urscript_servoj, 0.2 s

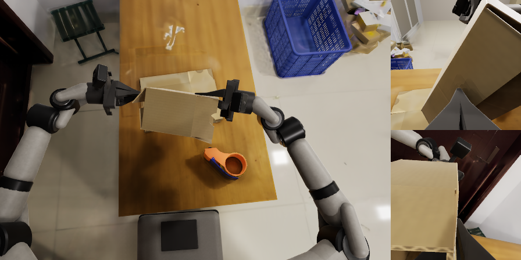R joints -52 66 -35 -106 62 -18 -52, 540 -92 313, 21 98 -1, 86 -18 47, 3. L joints -67 48 -46 -81 69 6 -73, 572 63 266, -1 -99 -14, -100 1 0, 0. Torso joints 419. Base. Camera 275 -45 848, 31 -5 -95, -6 -100 4
servoj([-0.9102, 1.1592, -0.6050, -1.8496, 1.0847, -0.3135, -0.9141]) # right
rq_move(247) # right
servoj([-1.1615, 0.8389, -0.7967, -1.4079, 1.2069, 0.1005, -1.2720]) # left
rq_move(255) # left
set_torso([0.419])
set_base([0.000, 0.000, 0.0000])

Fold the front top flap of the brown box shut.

rq_move(255) # right
servoj([-1.1608, 0.8513, -0.8070, -1.4363, 1.2150, 0.0966, -1.2526]) # left
set_base([0.000, 0.000, -0.0003])
